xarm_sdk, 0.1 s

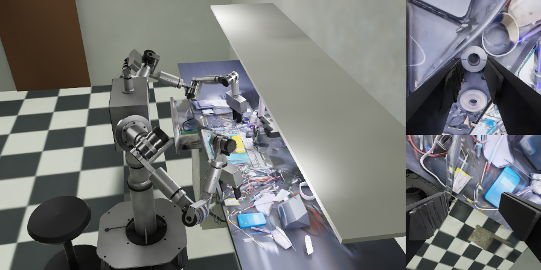R 349 -453 111, 24 3 -97, 58 -80 12, 72. L 538 269 16, 13 6 -99, 43 -90 0, 31. Camera 68 -1616 1218, 11 82 -56, 99 -14 0
right.set_servo_cartesian([349.0, -453.4, 111.1, 173.0, -12.4, 37.5])
right.set_gripper_position(849)
left.set_servo_cartesian([537.9, 269.4, 15.7, 179.9, -8.0, 25.2])
left.set_gripper_position(368)

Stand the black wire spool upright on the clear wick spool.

right.set_servo_cartesian([349.0, -453.5, 111.0, 173.1, -12.4, 37.4])
left.set_servo_cartesian([531.4, 266.6, 20.7, 179.9, -7.9, 25.3])
left.set_gripper_position(324)
